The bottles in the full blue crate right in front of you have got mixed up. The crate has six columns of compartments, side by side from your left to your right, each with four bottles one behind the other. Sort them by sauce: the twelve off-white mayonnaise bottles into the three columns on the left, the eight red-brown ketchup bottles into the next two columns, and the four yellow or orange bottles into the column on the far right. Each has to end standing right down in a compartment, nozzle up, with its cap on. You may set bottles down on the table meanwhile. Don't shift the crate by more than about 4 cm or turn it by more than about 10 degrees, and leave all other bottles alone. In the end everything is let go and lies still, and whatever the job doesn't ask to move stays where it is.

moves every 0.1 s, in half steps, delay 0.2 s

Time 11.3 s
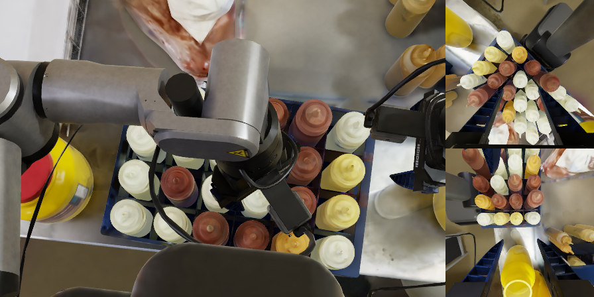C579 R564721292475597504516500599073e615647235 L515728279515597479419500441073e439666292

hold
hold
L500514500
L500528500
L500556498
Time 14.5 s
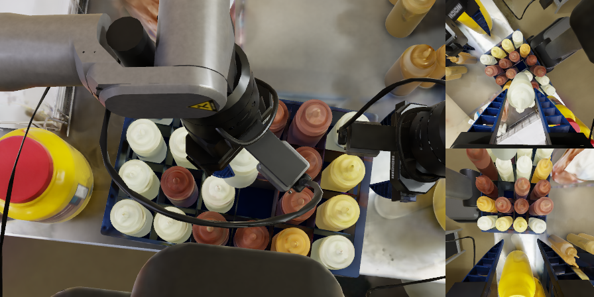C579 R548730286475597500498500600073e610652244 L500695293522597487452499412054e423636288

R367502447500456502500e440526591 L404498591502426500490
R367500447500456502500e425516598 L404500591502424500490
R372500449500458498500 L404498593500424498490
R371500447500456498500 L404498593500424498490
R382500451500460500500 L413498586502430500490e471486474
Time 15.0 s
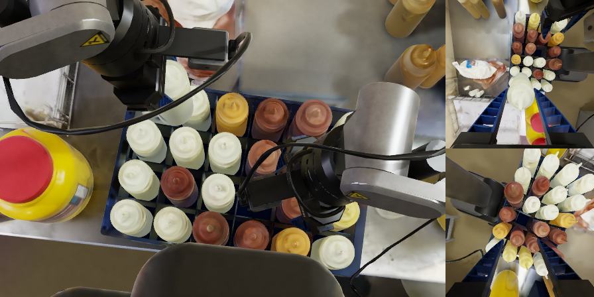C579 R518731274475597491466500594073e597660262 L477695315525597503514500401054e406632280

R395500457500464498500e390486567 L422498576502440500490e483486481
R430502471500474498500e419468546 L447496556502458500490
R461502484502484498500 L466496536502474500490
R487504494501492496500 L489496516500490498490
R499504496e491482506 L495494509
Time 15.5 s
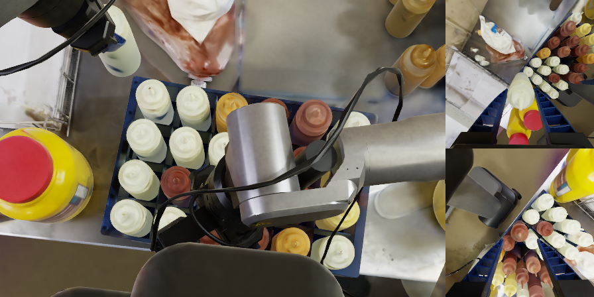C579 R494730265478596485442499582073e574661278 L460695331521597515558500418054e400631276

R506504501 L502496502
R508504501
R506504501
R506504501
R504502501
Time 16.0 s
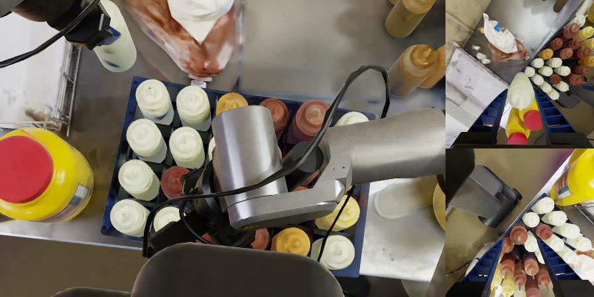C579 R494730265479597485441500581073e572660279 L459695332521597515558500419054e400631276

hold
hold
hold
hold
R502512500
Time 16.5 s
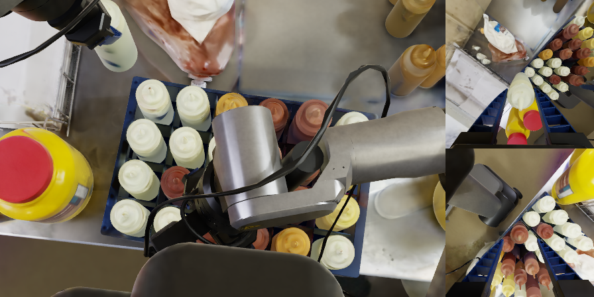C579 R494731265479597485441500581073e572660279 L460694332521597515558500419054e400631276

R502526498
R504552497
R503570495e502510498
R505568491e500504500
R508556499
R502538498500500500490
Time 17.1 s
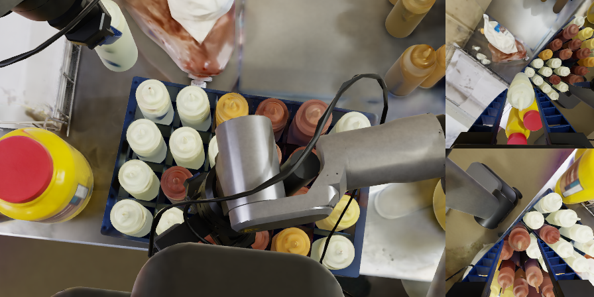C579 R495743265479597485442500581073e573663278 L460694332521597515558500419054e400631276

R499524494498500500490
R499510496498500500472
R498504498500500500477
R498502498500500500484e497488505
R500502498500500500484e497488505
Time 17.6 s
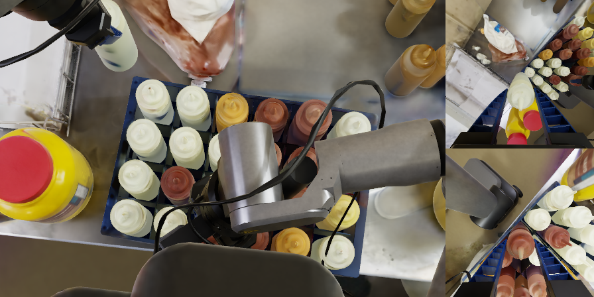C579 R495748265479597485442500581057e572664278 L460694332521597515558500419054e400631276

R502502500500500500484
hold
hold
R500486500
R500470500
R498426502
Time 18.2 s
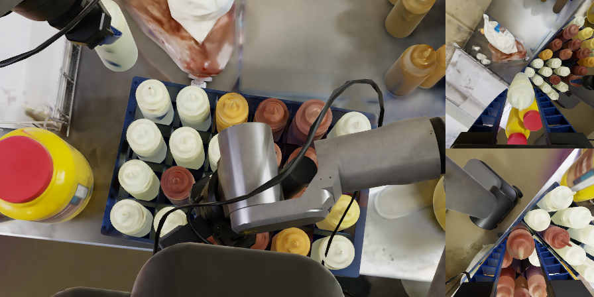C579 R495748264479597484442501582057e572661279 L460694332521597515558500419054e400631276

R496392503
R495372505
R497366505
R497372505e501406492
R495384507e500408488
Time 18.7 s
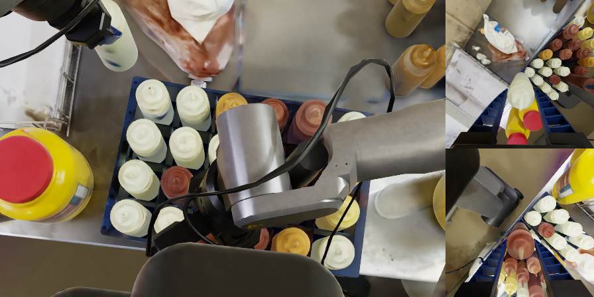C579 R496722264480596483442502582057e573648279 L460694332521597515558500419054e400631276

R503424520506498501490
R514462524
R549488538
R573496557e570480460
R577500560e568478456
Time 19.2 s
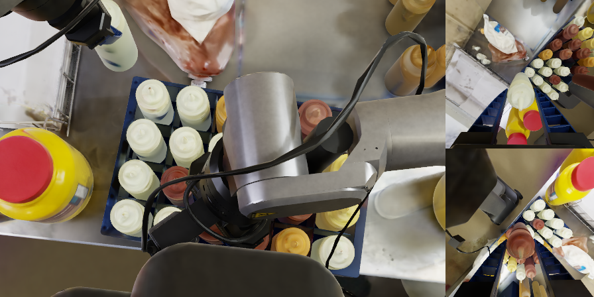C579 R500705268480597485440500580057e577635275 L460694332521597515558500419054e400631276

R570498555
R544516535
R523538516
R507556503e506510499
R502566498e500512502
